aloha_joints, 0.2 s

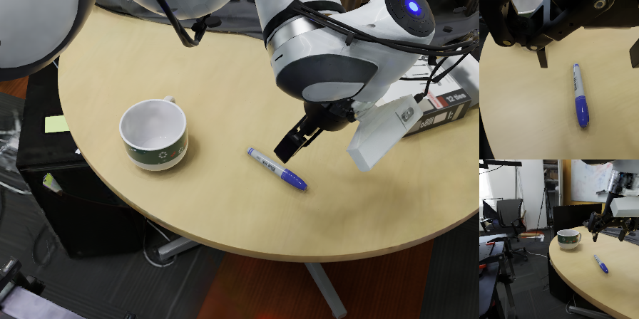R joints -16 34 -13 -108 36 132 -125, 569 -229 129, 10 32 -94, 94 -33 -1, 87. Camera 31 -356 814, 55 24 -80, 40 -92 0
[-0.278, 0.592, -0.222, -1.889, 0.627, 2.303, -2.180, 0.99]

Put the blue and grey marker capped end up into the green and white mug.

[-0.313, 0.628, -0.199, -1.834, 0.649, 2.263, -2.225, 0.99]
